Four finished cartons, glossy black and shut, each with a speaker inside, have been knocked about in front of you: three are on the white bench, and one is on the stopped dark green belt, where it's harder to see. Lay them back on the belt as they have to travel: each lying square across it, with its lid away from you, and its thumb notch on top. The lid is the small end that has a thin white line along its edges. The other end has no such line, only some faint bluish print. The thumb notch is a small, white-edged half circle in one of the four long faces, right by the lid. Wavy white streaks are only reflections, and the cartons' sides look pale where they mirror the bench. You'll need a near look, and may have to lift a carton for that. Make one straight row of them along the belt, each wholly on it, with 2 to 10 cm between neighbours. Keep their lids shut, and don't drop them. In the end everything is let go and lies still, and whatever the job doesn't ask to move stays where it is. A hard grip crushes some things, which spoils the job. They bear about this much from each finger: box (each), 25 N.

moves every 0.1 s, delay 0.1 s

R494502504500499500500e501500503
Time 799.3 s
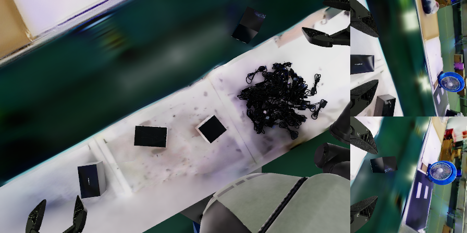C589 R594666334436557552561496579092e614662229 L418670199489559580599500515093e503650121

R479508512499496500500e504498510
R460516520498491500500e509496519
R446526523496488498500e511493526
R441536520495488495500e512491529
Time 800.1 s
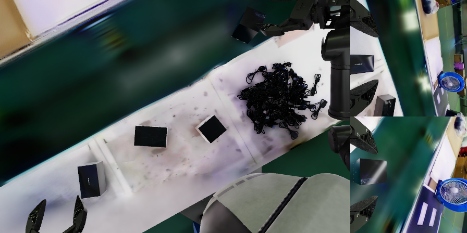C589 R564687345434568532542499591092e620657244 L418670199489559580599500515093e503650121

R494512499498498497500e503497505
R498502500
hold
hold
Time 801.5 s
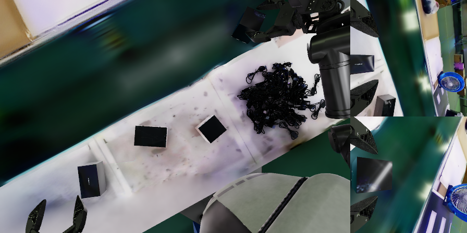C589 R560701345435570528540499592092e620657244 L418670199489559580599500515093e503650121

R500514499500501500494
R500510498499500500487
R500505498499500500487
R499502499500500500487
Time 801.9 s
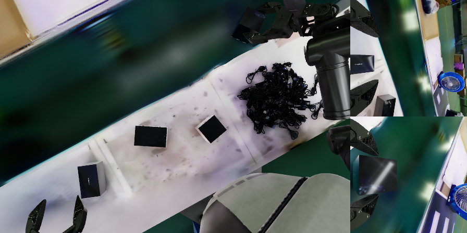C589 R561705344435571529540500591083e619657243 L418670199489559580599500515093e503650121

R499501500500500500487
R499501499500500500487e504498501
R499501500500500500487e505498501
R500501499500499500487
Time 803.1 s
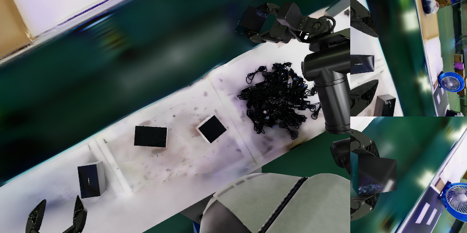C589 R561701345444568547539471588067e623658233 L418670199489559580599500515093e503650121

R497493499516499493500e514496483
R498493498515499493500e515495484
R498493498515499493500
R497492499516499494500
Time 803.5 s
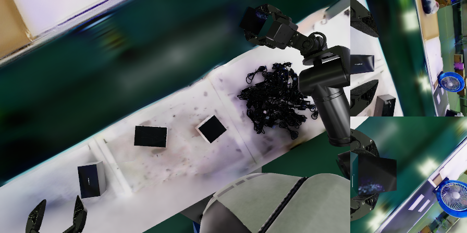C589 R561698346451561562535448578067e627657226 L418670199489559580599500515093e503650121

R498493498515499494500
R498493498515499493500
R497495498509499496500e509496497
R496498498e507497502
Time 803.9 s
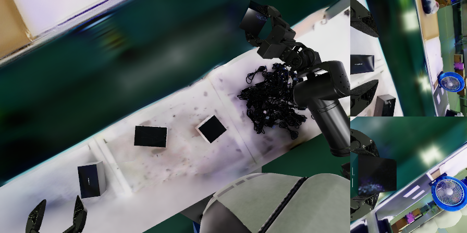C589 R561696346455551574528430565067e629657221 L418670199489559580599500515093e503650121

R498497501
R498496501
R498496501
R498496501
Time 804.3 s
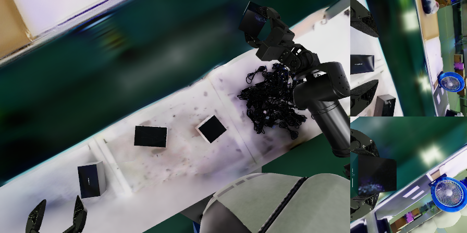C589 R561696345455550574528429565067e630656221 L418670199489559580599500515093e503650121

R498498500
hold
hold
hold
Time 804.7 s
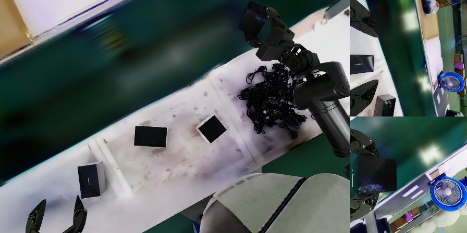C589 R561695345455550574528429565067e631656221 L418670199489559580599500515093e503650121

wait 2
R492496501502498499500e499500503
R470486501507491497500e499501510
R440473499515482494500e498501520
R415467489521474492500e497500529
R400467472524467490500e496499535
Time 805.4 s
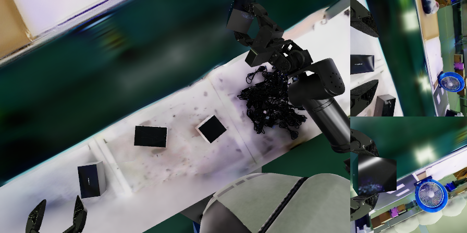C589 R543687344444541572512418556067e630656227 L418670199489559580599500515093e503650121

R397475454526463488500e496497538
R405487439526462486500e496494539
R420504427524462485500e496492537
R441518425522464485500e497491533
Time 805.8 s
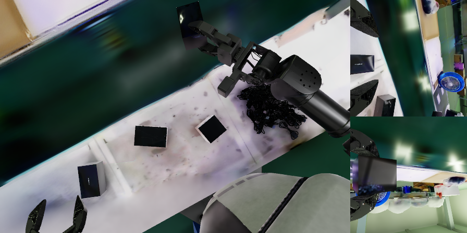C589 R504679321417530546475405517067e629654241 L418670199489559580599500515093e503650121

R464527434518469486500e498491528
R482527450513477489500e499492521
R493518473507487493500e499495513
R498508491503495497500e499498506
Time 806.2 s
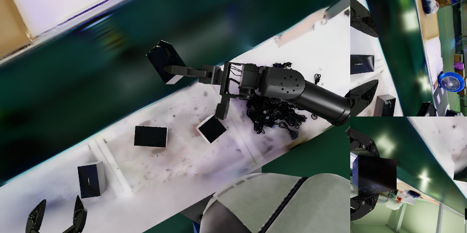C589 R491689295409538518459411482067e628651251 L418670199489559580599500515093e503650121

R499501502
R500500503
R500499503
R500499503
R500499503
R500499502
hold
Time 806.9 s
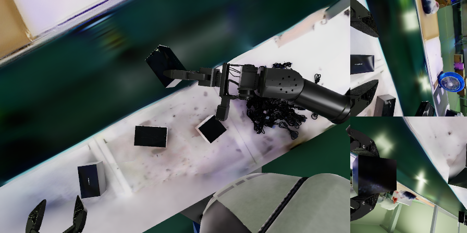C589 R490690294409539516458412479067e628650252 L418670199489559580599500515093e503650121

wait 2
L500500503500501500500e499501501
L501500513502503501500e496504505
L502500527504507503500e492508511
L504500541505510505500e488512518
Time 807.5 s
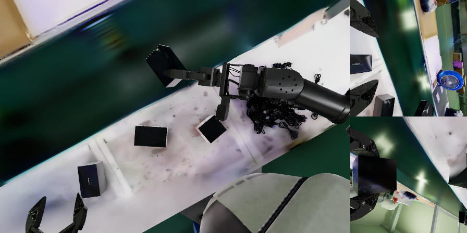C589 R490690294409539516458412479067e628650252 L419670202490557581599501511093e501651123

L508499555506514507500e484514524
L514496567507518508500e480515529
L521493575508520510500e477515534
L528490582508523513500e476514538
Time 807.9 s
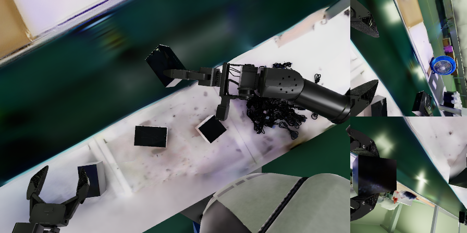C589 R490690294409539516458412479067e628650252 L422669225502550587599513491093e494657133

L537487586508526515500e473512543
L546484587508528517500e471509546
L554483584507529519500e470505547
L562484579506531522500e470500548
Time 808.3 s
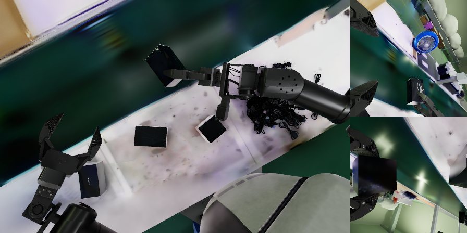C589 R490690294409539516458412479067e628650252 L436664260523544587583538459093e483661149

L567486570506532525500e470496548
L569492560505532527500e472492547
L568499548503532529500e473488545
L563506537502531530500e474485542
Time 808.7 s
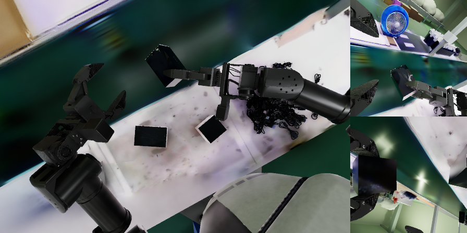C589 R490690294409539516458412479067e628650252 L462659287542552575538565434093e471659168

L555513527502529530500e475482539
L544520517500528530500e478481535
L533524509499526529500e480480532
L521525505498522527500e482480527
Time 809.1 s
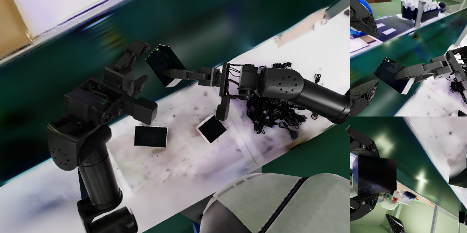C589 R490690294409539516458412479067e628650252 L482666297542570557478569431093e462652183

L511526500498519525500e484481522
L503524498498517522500e487483518
L498521497497513518500e490486514
L495515497498509513500e492489510
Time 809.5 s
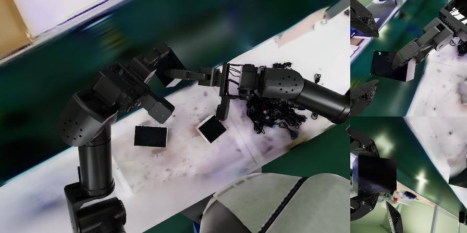C589 R490690294409539516458412479067e628650252 L487675298530584545440553440093e456645191

L496509498499505507500e495493505
L497504499499502503500e498497502
hold
hold
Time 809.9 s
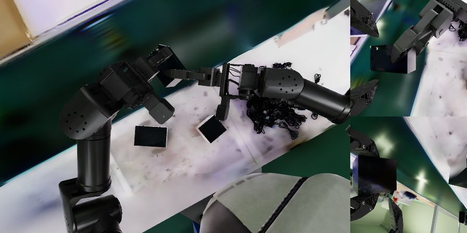C589 R490690294409539516458412479067e628650252 L485679297524588541431546444093e454643194

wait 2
R498495498 L503505503
R497490495 L505510505
R496489495 L506510505
R496489494 L505511504500500500495
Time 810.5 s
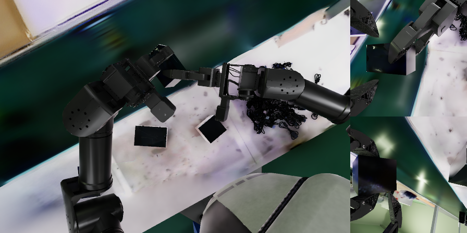C589 R490688293409539517458412478067e628650252 L486681298524588541431545444093e455643194

R496488494 L504512505500500500495
R496489494 L504511504500500500495
R498493496 L503507503500500500490
R499496497 L502505501500500500490
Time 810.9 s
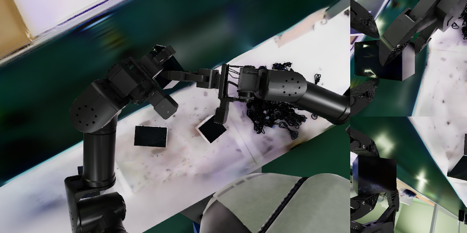C589 R489683291409539517458412478067e628651252 L488685300524588541431545444088e456644195

R499498498 L501503500500500500490
L501501500500500500490
L501501500500500500490
L501501500500500500490
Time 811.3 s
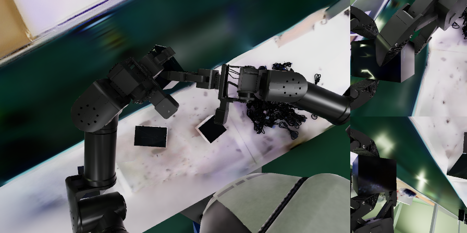C589 R488683291409539517458412478067e628651251 L488686301524588542431545444076e456644196

L500501500499500499490
L501500500500500499490
L500500500500500500495
L500500500500500500495
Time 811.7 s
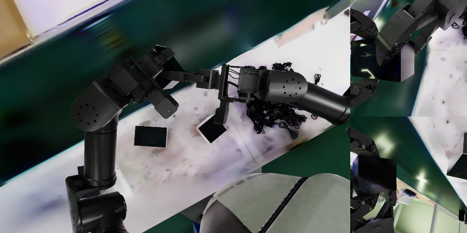C589 R488683291409539517458412479067e628651251 L488686300524588541431545443072e456644196

R500499499500500500526 L500499500500500500495
R501499499500500500526 L500499500500500500505
R506498498500500500521 L494502502
R512499499500501499509 L490504503
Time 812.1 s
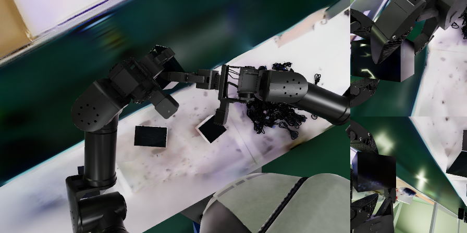C589 R488681290409538516459411479087e629650251 L488686300524588541431546444072e456644196

R514499500 L487504503
R513500500 L487503502
R512501500 L488503502
R510501500 L488503503
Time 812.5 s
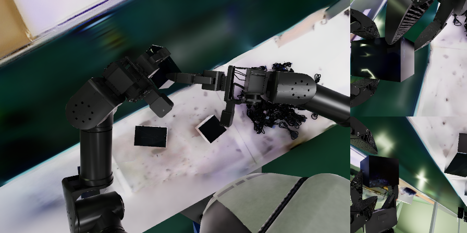C589 R492680289409538516459411479093e632649250 L484688301525588541431546444072e455642196

R509501501 L489502503
R509501501 L490501502
R509501501 L492501502
R508497501 L492496502
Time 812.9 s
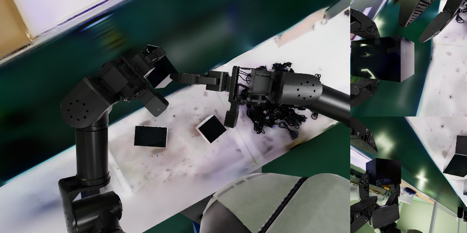C589 R495679289409538516459411479093e635647250 L481689302524588541431545444072e454641196

R508492501 L493491502
R508489501 L492488502
R507491501 L493489502
R505497502 L494493501
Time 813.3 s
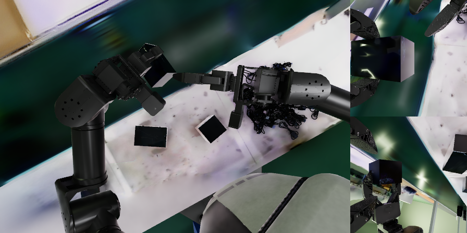C589 R497674288409538516459411479093e638645250 L479687302524588541431545444072e453640197

R503502503 L497497501
R503504502 L497498501
R503504502 L498498501
R503504502 L498498501
R502504503 L498499500
R502503502 L499499500
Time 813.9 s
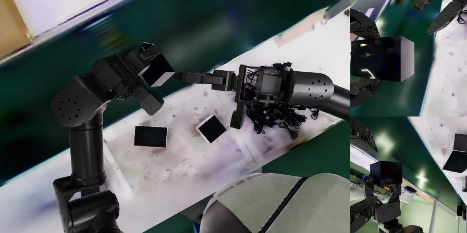C589 R498673288409538516459411479093e639645250 L478686302524588541431545443072e453640197

R501501501
hold
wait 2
L495509498499501504500e499499501
L480530491495503513500e497495502
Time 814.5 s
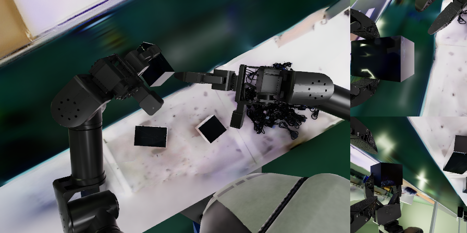C589 R498674289409539517458412479093e639645250 L478686302523588541430545444072e452639197

L460552482491507523500e494491504
L446560474488509528500e492489505
L443551471488508526500e493490504
L459532478492506518500e495493502
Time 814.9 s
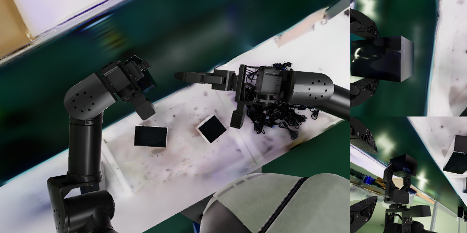C589 R498674289409539517458412479093e639645250 L461705294497596528416512447072e450637199

L482513490496502508500e498497501
L496502498
hold
hold
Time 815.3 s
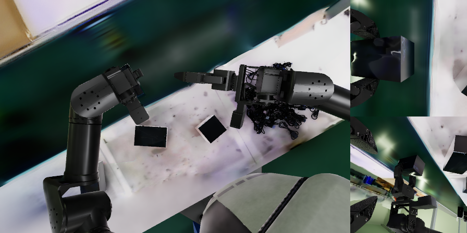C589 R498674289409539517458412479093e639645250 L453711290487596523414500450072e449635199

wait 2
L501507500
L500513501
L501516500
L501515499
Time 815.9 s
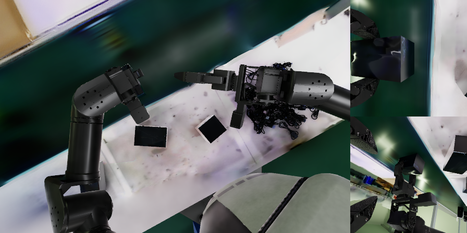C589 R498674289409539517458412479093e639645250 L453714290487596523413500450072e450635199

L501511499
L500508499
L500505499500500500521
L501504499500500500521
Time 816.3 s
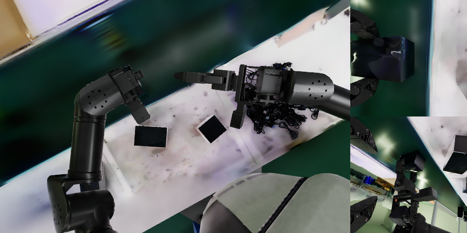C589 R498674289409539517458412479093e639645250 L453717290487596523413500450073e451636200

L501497499500500500517
L501491498500500500508
L500487499
L498486499
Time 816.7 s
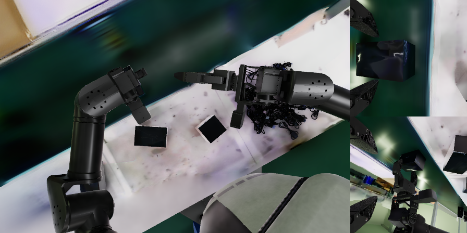C589 R498674289409539517458412479093e639645250 L454715290487596523413500450092e450636199

L499489499
L498489500
L499488499
L498485500
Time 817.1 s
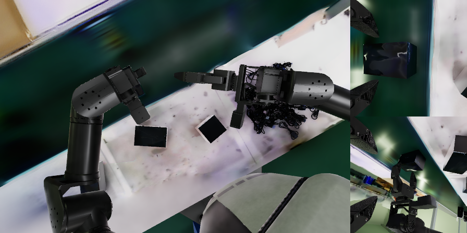C589 R498674289409539517458412479093e639645250 L454709290487596523414500450092e449635199

L498485500
L498489500
L499495500
hold
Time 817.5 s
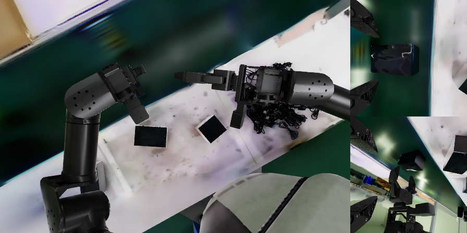C589 R498674289409539517458412479093e639645250 L454705290487596523413500450092e448634199

hold
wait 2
L496498500501500499500e496497497
L490491504506499499500e486493488
L483482507513498499500e474487474
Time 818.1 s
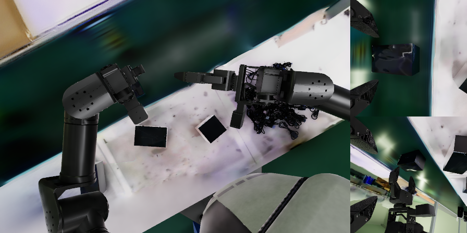C589 R498674289409539517458412479093e639645250 L453704291488596525414502450092e446633197

L482475504517499497500e465480461
L485471497519501496500e463473452
L493468490520503495500e466469447
L504469482518504494500e472467446
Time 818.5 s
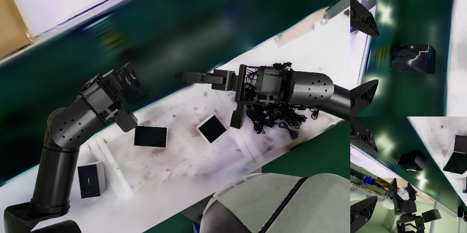C589 R498674289409539517458412479093e639645250 L448692293493586550415521452092e434625182

L510471477515504494500e480469451
L512477478511504494500e487474460
L508486484506503496500e493484475
L503496492e498493490
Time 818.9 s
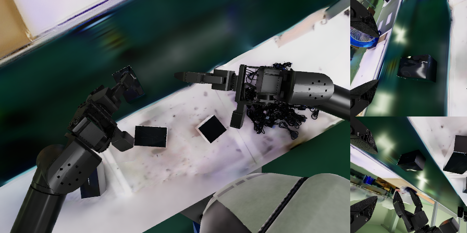C589 R498674289409539517458412479093e639645250 L451681286503574567415538463092e427614164

L501500498
hold
hold
hold
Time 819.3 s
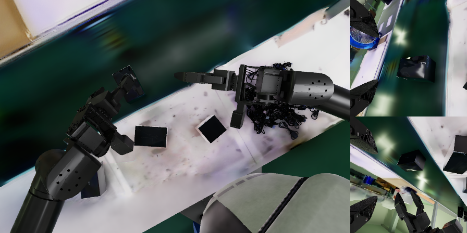C589 R498674289409539517458412479093e639645250 L452680285504573568415538464092e426612160

L494505496500499501500e500499495
L477516485501497504500e499495485
L456531466500495508500e499489470
L441542444499494512500e500483459
L436543426499496515500e503475451
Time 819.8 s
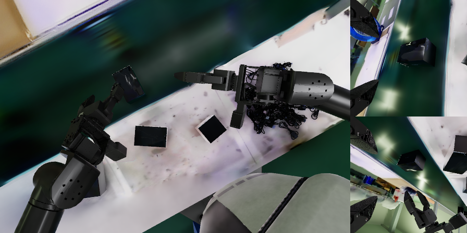C589 R498674289409539517458412479093e639645250 L439687277494572570414532460092e427608153

L441539409498500516500e507468447
L453529399498504515500e511461447
L470519394497507513500e515455451
L489509395495510510500e519453458
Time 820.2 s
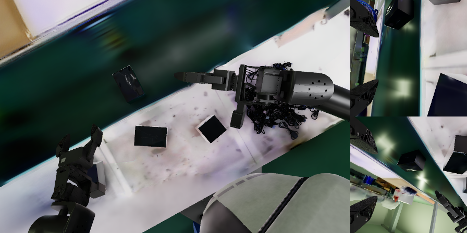C589 R498674289409539517458412479093e639645250 L418698242480568571408511464092e430595133

L505501403495511507500e520454466
L513495419496511505500e519459476
L516495437496509502500e516468484
L512496462497505500500e510480491
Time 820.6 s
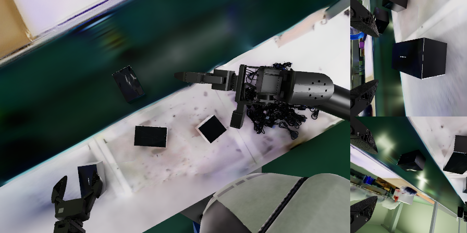C589 R498674289409539517458412479093e639645250 L421697207485569571402500480092e438578121

L505499484e504491497
L502500496
hold
hold
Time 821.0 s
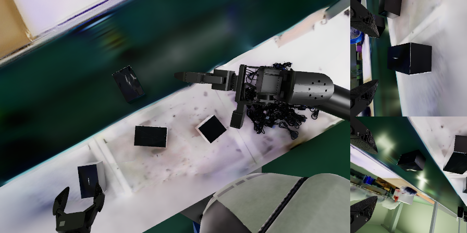C589 R498674289409539517458412479093e639645250 L423696201488570570402500482092e440574119

hold
L501506499
L501512499
L502516499
L502516499
L501516499
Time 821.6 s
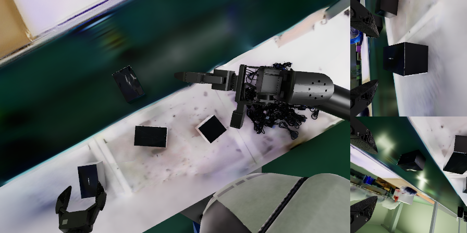C589 R498674289409539517458412479093e639645250 L423700201488570570402500482092e438578120

L501516499499501501500
L501516499
L501516500
L501516500
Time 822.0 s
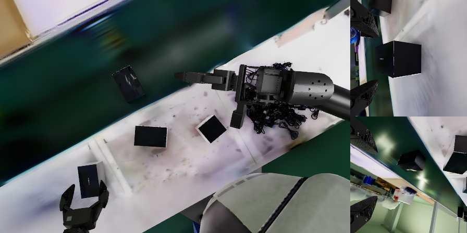C589 R498674289409539517458412479093e639645250 L424706201488571570401499483092e436583122

L501516499
L501515499
L501515499
L501511500
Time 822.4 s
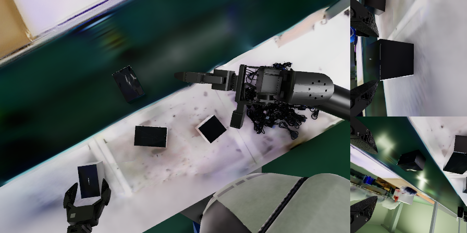C589 R498674289409539517458412479093e639645250 L424712200488571570401499483092e435588124

L500510500500500500494
L500510500500500500494
L500511499500500500487
L500507499500500500487
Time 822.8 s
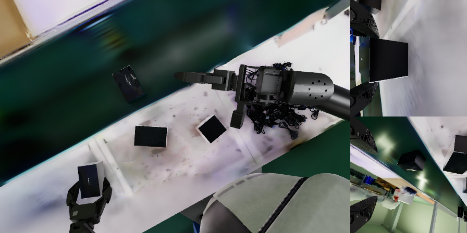C589 R498674289409539517458412479093e639645250 L424715201488570570401499483088e434591126

L500505499500500500487
L500503500500499500487
L500502500499499500487
L501501500500500500487
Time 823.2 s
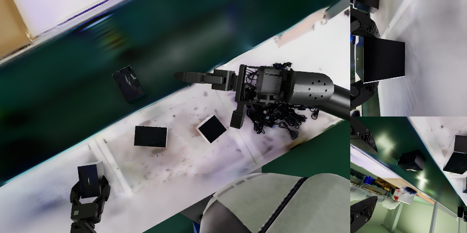C589 R498674289409539517458412479093e639645250 L424717200487570570401499483072e433593126

L500500501500500500487
L500494501500500500487
L500488501500500500494
L499483502501500500494
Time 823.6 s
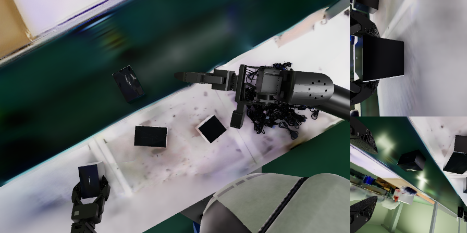C589 R498674289409539517458412479093e639645250 L424716200488571569401499483068e434591125

L499483503501500500494
L499485502501500500504
L499491502
L499496502
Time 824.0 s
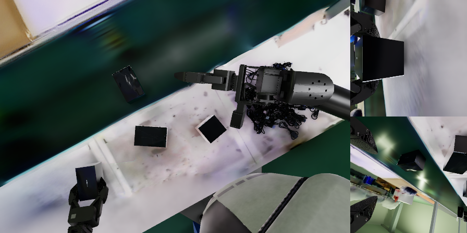C589 R498674289409539517458412479093e639645250 L424711200488571570401500483068e435587124

L499498503
L499498502
L499498502
L499498502
L499499502
hold
